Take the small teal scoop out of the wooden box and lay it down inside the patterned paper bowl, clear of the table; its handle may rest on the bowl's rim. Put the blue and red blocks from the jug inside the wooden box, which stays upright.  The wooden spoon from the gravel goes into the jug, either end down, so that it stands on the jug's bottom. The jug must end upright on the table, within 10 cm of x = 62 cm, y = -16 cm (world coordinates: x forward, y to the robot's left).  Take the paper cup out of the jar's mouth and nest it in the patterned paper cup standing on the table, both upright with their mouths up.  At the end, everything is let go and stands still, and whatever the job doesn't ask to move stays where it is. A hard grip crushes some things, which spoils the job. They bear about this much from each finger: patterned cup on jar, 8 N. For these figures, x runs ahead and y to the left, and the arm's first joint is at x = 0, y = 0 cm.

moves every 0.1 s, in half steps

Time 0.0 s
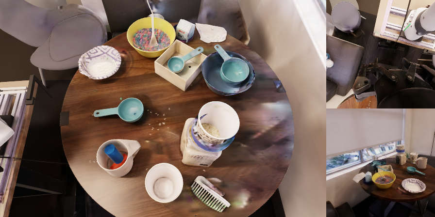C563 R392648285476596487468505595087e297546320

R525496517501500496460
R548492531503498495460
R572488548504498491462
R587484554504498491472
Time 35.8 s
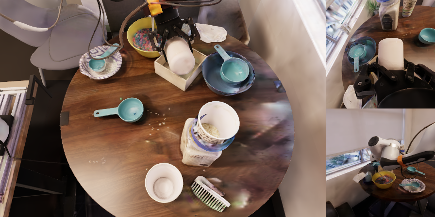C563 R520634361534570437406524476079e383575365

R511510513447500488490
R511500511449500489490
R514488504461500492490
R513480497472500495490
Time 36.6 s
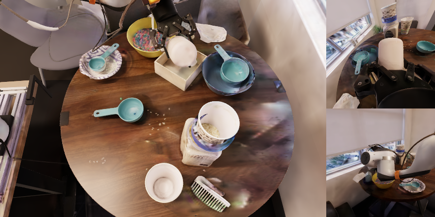C563 R521629360538545419408523469079e384584372

R505478474501500504490
R505476466507500506490
R505474466525498509490
R504474468540498513490
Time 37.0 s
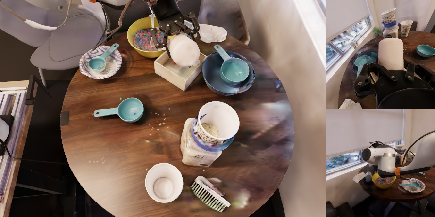C563 R522624356537546419407525472079e384582370

R503488474554496516490
R501504482562494516490
R501516490564492517490
R498524493562490514490
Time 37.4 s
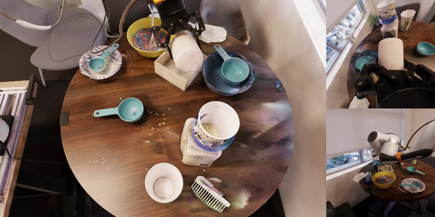C563 R523621352534564431406527478079e385575363

R496528499559490513490
R493528502555490512490
R492526506544490512490
R493522511537490510490
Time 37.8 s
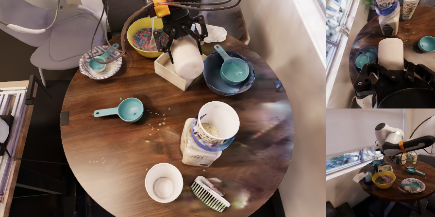C563 R524622349531579448405527484079e386569355

R492518514527490507490
R493518517519492505490
R493516517515492504490
R496516515512492503490
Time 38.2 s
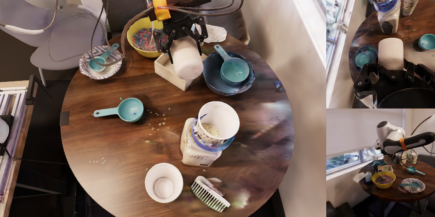C563 R523623350530583454405527486079e386568353

R497516512512492503490
R496514509512492503490
R497510505510494503490
R495504503506496502490
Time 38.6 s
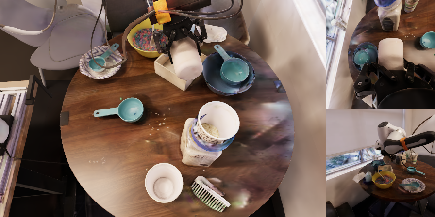C563 R523625351531585458405526484079e385567352

R496502501
hold
hold
hold
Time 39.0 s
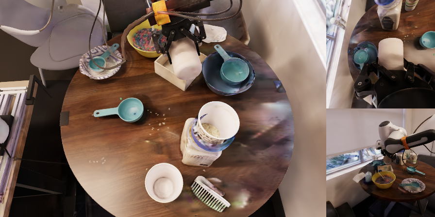C563 R522625351531586459405526484079e384566351

hold
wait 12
R495498488507502498490
R487498478516506496490
R470498463531510494490
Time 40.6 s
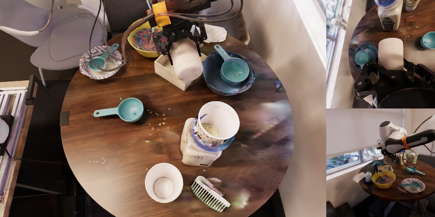C563 R523625349532586461405528485079e384564350

R451498452543516493490
R434494443553518493490
R422492442558518493490
R417492447560518493490
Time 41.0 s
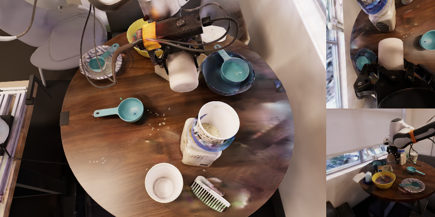C563 R520624341533590474406534497079e379557344

R415496455560516493490
R415496463560514493490
R416496465558512491490
R418496464558510491490
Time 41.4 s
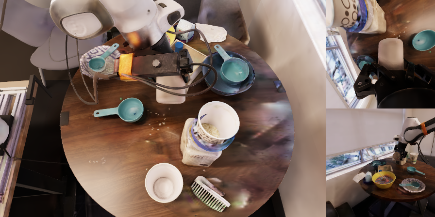C563 R511624330537593497409536519080e369548332

R419494462556510490490
R421492463556510490490
R423492461555512488490
R427490464555512488490
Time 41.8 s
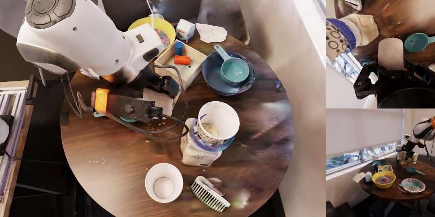C563 R503624321541589519413533537080e361543323

R427490462553512487490
R429490463551512487490
R432490459552512485490
R433492457552512485490
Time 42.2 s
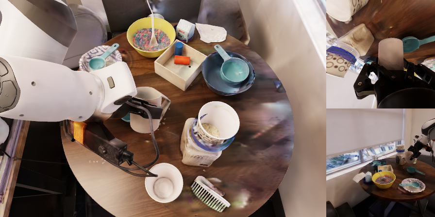C563 R495625312549579537419526552079e354541317

R433492457552512485490
R434490462551510487490
R435488462553510487490
R437484463554510485490
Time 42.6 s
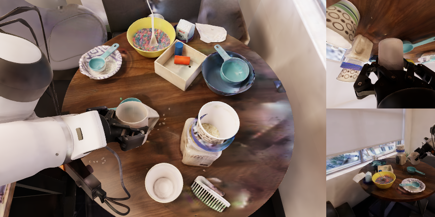C563 R488627304555568548424517563079e349540313

R440484461552510483490
R443500464550510484490
R449514472543508485490
R465512484533506486490
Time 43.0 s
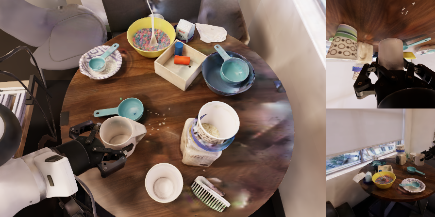C563 R479631295564550559431502572079e348540310

R480522497521502489490
R495524505512498493490
R502526509508496494490
R504524507506496493490
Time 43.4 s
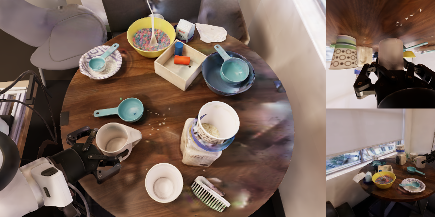C563 R477636294565545561432498574079e350541310

R505516505504498493490
R503510503504498493490
R503504503504498493490
R503502505504496493490
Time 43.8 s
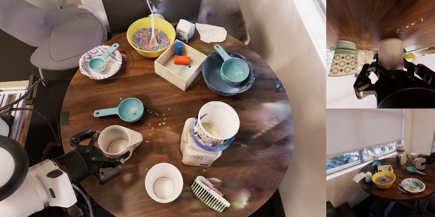C563 R477640294565545561433498574079e354542311

R503502505502496492490
R503504505502496492490
R503502505502496492490
R503502505503498495490
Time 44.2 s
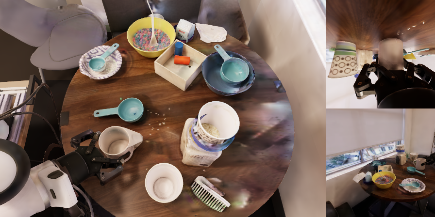C563 R477641294566544561432499574079e355542311

R503502505
R501502504
R501502504
R501502504
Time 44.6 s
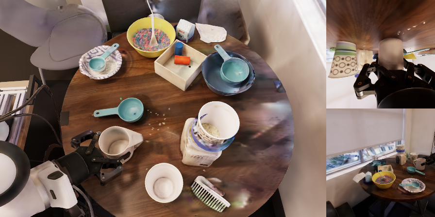C563 R477641294566543561432499574079e355542311

R500502506
R500502506
R502502507
R501502504
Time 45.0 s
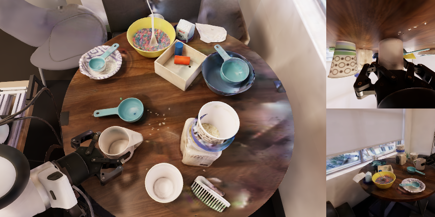C563 R477641294566542562432499573079e356542311

R501502504
hold
hold
R499502502500498500514
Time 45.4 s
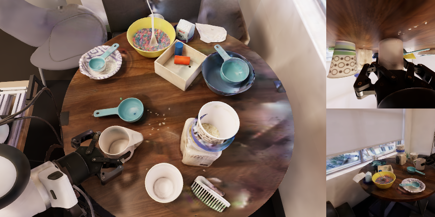C563 R477641294566542562432499573079e356542311

R499502502500498500508
R500502500500498500508
hold
R501492496
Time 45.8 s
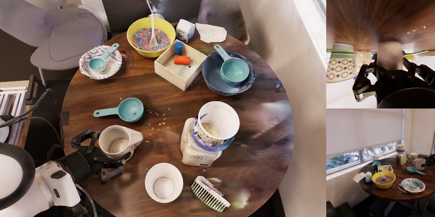C563 R477643295565543563431498572087e357543311

R504484493
R504482493
R503482495
R501486498
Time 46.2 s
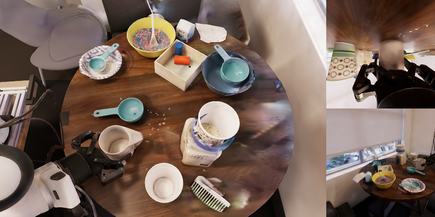C563 R478642294565543563431499573087e357543311

R498490501
R498494501
R479482486
R463472469
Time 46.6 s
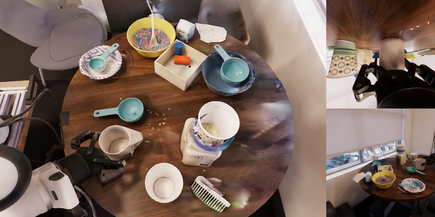C563 R477641293566542562431500572087e355542311

R442438454497504503500
R430408444497508505500
R445376473489518510500
R463356507484526512500
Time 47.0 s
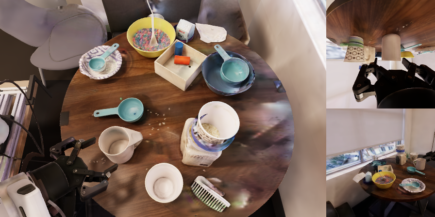C563 R471632285566547559432502574087e345540307

R488376555482526512500
R500406585485524510500
R506444595485522510500
R501484566489518511500
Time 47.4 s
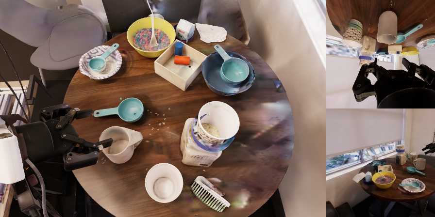C563 R473611296570555546441507581087e323540306

R506498562489518511500
R511502559488520513500
R517496571486522513500
R514496557489518511500
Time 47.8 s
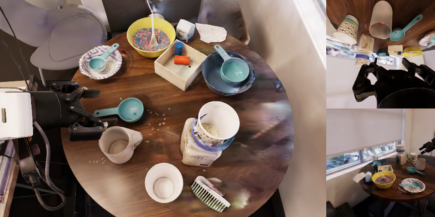C563 R476609306570561537447510584087e321539309

R515494562489518510500
R515494560489518511500
R519492567487522511500
R517498554489518510500
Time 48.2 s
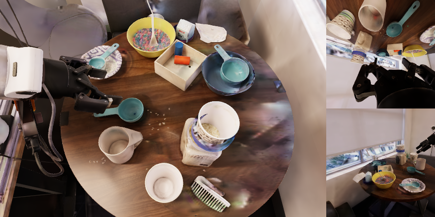C563 R478605317570565528452514587087e321539314

R522500559489518510500
R526504559489520511500
R534500569487524511500
R533502556492520508500
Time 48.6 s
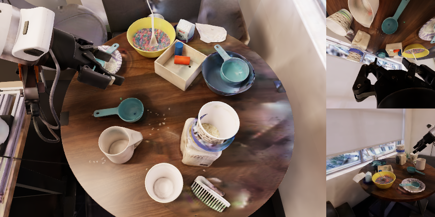C563 R479603327569570518457518589087e322539321

R538500562492520508500
R541498563490520508500
R545496574489522510500
R539500562494516509500
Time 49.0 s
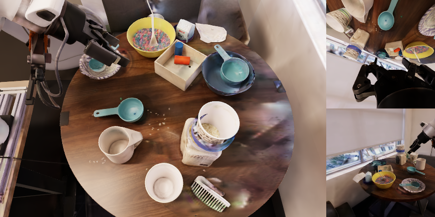C563 R483601338568573507464524590087e325539327

R536502565493518511500
R536502567493518511500
R539500581491522512500
R534500567496518509500
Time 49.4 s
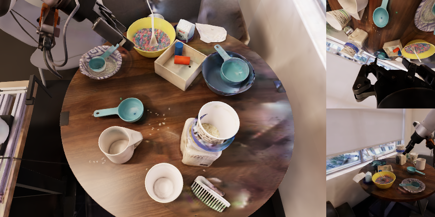C563 R485601348565576497469530590087e329539331

R535500571496518509500
R536504574494518509500
R537506586491520510500
R534504573496516507500
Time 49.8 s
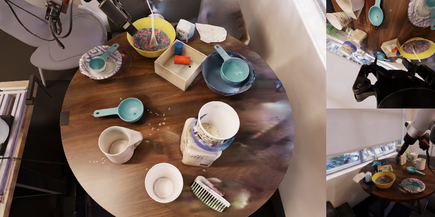C563 R487601359561578486475536590087e335539333

R535506578498516508500
R535508578498518508500
R536512590496520509500
R535512578500516508500
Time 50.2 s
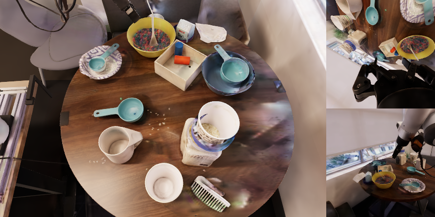C563 R488601369557578475481542589087e346540331

R533520585502516509500
R532528589499516510500
R529534601497518510500
R526534590502514509500
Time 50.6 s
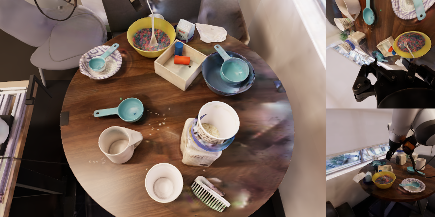C563 R490602380553578467486547587087e360544328

R525542592501516511500
R524546589497518512500
R523552599495518511500
R521550586497514510500
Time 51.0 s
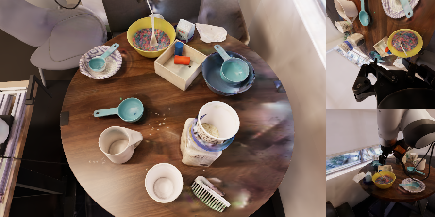C563 R491605391548578460489550586087e374551333

R517556583497514510500
R516554572496516507500
R515550568496516507500
R512548565496514507500
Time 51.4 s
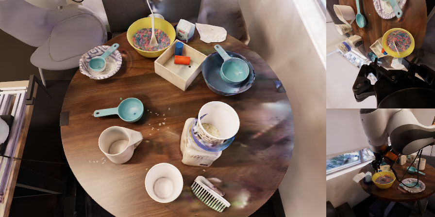C563 R491610399543578455492553584087e382559341

R511542551498510506500
R509538544499510504500
R509536537499508504500
R507534535499508502500
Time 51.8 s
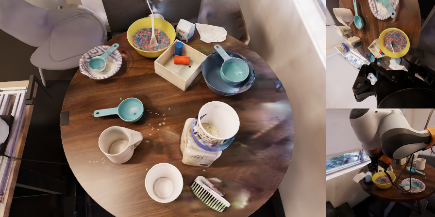C563 R492612404540578452493554584087e386565347

R505534535499508502500
R503534534498508501500
R502534532498508501500
R501536533498506501500
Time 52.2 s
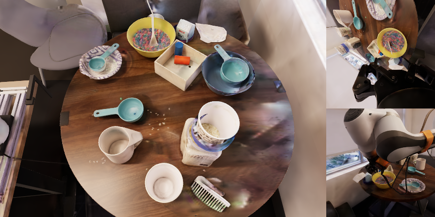C563 R492614407538578451495555583087e387568351

R503534530498506501500
R504530524
R504526518
R502524515
